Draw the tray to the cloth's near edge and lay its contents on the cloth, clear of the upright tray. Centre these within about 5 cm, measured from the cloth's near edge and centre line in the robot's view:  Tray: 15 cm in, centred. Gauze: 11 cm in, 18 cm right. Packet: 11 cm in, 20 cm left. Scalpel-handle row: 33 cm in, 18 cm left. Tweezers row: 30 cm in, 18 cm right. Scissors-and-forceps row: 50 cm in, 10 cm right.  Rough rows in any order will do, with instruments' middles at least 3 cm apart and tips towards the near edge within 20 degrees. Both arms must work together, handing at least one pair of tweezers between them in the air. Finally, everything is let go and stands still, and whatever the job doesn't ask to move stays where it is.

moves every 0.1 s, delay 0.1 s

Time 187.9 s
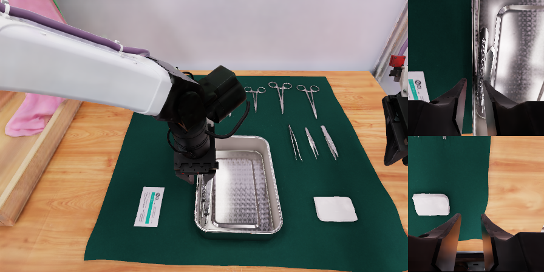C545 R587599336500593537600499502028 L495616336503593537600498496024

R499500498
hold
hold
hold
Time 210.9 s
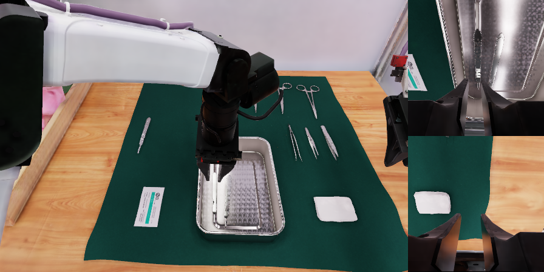C545 R587599335498592538600501503028 L503612333494598521599508492018

L506502504503498496500
L505502503503498497500
L503504502502498498500
L502504502502498498500
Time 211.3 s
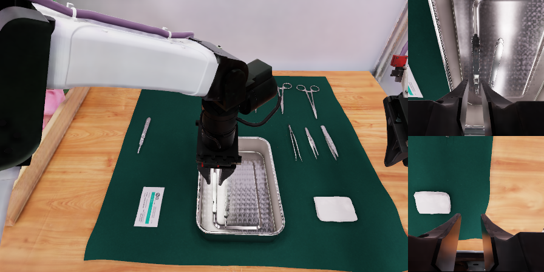C545 R587599335498592538600501503028 L503615333495597522600507493018

L502504502502498498500
L501505502502498498500
L502503502502498498500
L503500502502498498500
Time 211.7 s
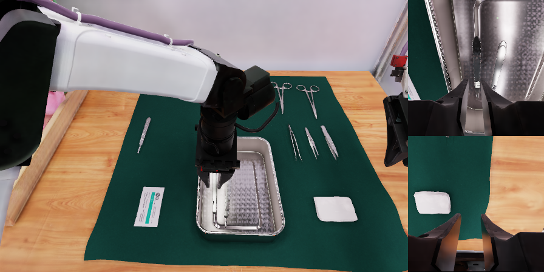C545 R587599335498592538600501503028 L503617333495597523600507493018

L504497502
L503496502
L502496502
L502496502
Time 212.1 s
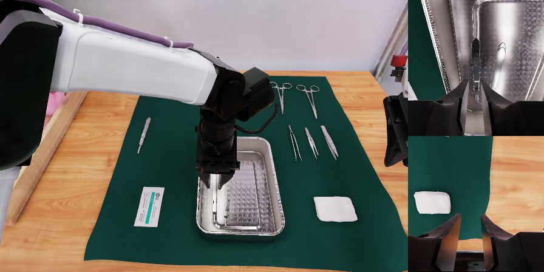C545 R587599335498592538600501503028 L503618333496597523600506493018

L502496501
L502496501
L501497501
L501497501
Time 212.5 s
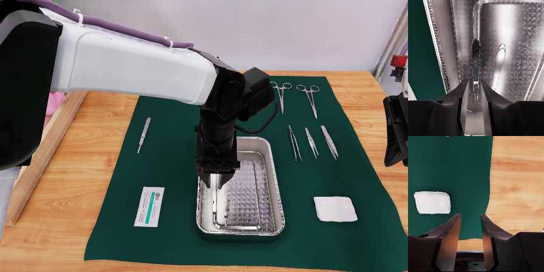C545 R587599335498592538600501503028 L503618334496597524600506494018

L501497501
L501497500
L501497501
L501497501
L501497500
L501498500
hold
